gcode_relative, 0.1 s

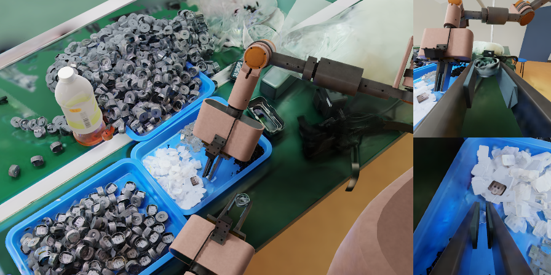R 467 27 22, -22 55 -80, 92 38 1, 8. L 339 38 94, 41 -91 0, -91 -41 0, 25. Camera 35 338 988, 45 -31 -84, -57 -82 0

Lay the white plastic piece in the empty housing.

T1 G91 G1 X-0.6 Y0.9 Z3.3 A1.0 B0.1 C-3.6 S27.7
T2 G91 G1 X0.0 Y0.0 Z0.0 A0.0 B0.0 C0.0 S0.0
